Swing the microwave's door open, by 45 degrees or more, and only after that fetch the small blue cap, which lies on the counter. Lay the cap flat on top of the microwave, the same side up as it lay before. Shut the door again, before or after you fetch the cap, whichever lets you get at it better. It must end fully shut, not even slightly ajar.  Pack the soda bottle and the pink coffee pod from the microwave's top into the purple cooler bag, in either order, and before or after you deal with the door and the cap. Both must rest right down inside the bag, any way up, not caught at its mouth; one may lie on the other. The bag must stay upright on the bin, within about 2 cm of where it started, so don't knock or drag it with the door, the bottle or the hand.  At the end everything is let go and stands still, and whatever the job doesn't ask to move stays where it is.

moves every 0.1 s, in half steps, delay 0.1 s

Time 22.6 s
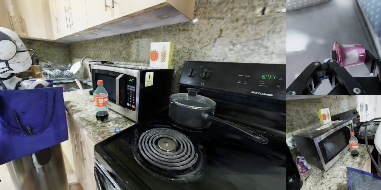C516 R319618401489586450411469466049e363487347

hold
R500500498500500500514
R500500498500500500514
R500500498500500500514
R500500498500500500508
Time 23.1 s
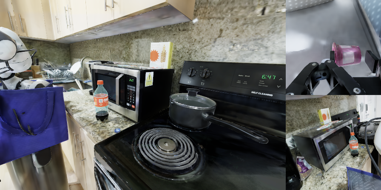C516 R320618401489586450411469466063e363487347

hold
hold
hold
hold
hold
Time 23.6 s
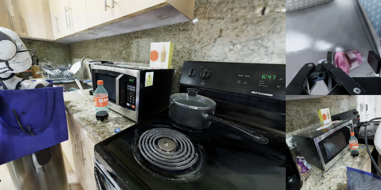C516 R320618401489586450411469466063e364486346

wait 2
R520486496506490504500
R538470493510480506500
R558456493516470508500
R570442492522464507500
R574430488530462503500
R572424482534460501500
R566414482534462495500
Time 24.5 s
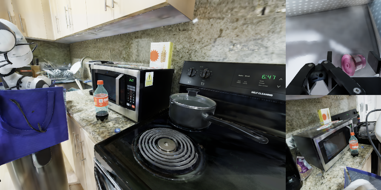C516 R329611402493590458419470449063e368477341

R562408482534462491500
R556398491532466487500
R550392499530470485500
R542382505530476489500
R538374509532482493500
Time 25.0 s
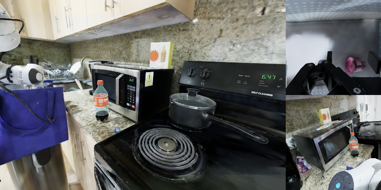C516 R338595403504596472427484433063e369461329

R534366511532486497500
R532360507530492501500
R524354503528496505500
R518352500526500507500
R514350500526504507500
